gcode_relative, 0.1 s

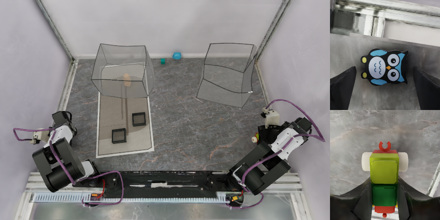R 174 -451 76, 46 11 -88, 22 -98 -1, 32. L 136 492 25, -15 68 -72, 98 19 -2, 84. Camera -167 -24 966, 49 2 -87, 3 -100 -1

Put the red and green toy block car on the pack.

T1 G91 G1 X1.2 Y13.4 Z0.8 A0.0 B0.0 C1.5 S0.0
T2 G91 G1 X0.0 Y0.0 Z0.0 A0.0 B0.0 C0.0 S84.8
